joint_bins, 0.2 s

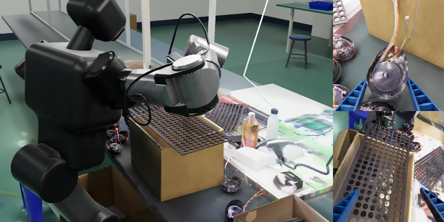R joints 45 -98 -66 -134 53 -51 31, 315 -187 372, 35 61 -71, 93 -12 35, 100. L joints -55 57 -71 -66 -35 -48 9, 435 133 80, 14 -78 -62, -98 -17 0, 64. Camera -689 -1035 844, 68 63 -38, 68 -73 0

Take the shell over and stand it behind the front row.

128 128 128 128 128 128 128 254 128 128 128 128 128 128 128 59
